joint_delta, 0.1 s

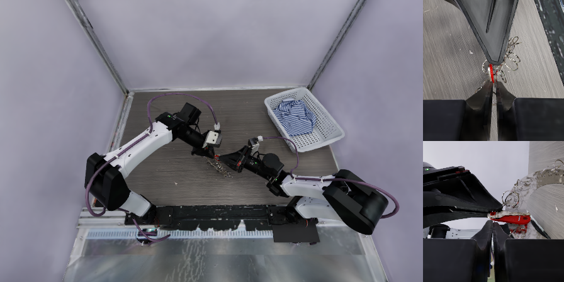R joints 43 74 12 60 -14 90, 196 -12 177, 53 85 -3, -3 -2 -100, 2. L joints -35 89 75 -54 50 62, 205 27 181, -25 -76 -60, -95 30 2, 6. Camera -113 15 856, 49 2 -87, 0 -100 -3

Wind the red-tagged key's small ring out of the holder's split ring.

R501504497518500496498 L501499503501509501494
